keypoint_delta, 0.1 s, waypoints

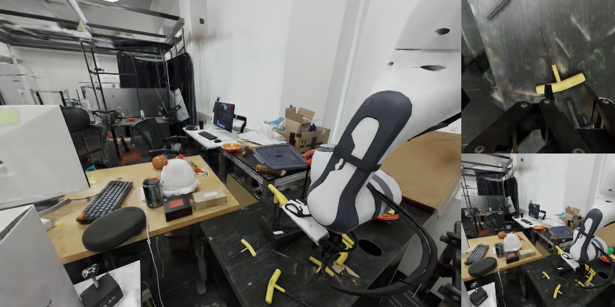R 285 474 385, 11 99 0, -31 4 95, 35. Camera 569, 0 36 93, 100 -1 0

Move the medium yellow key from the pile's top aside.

R561483529456502487474502491
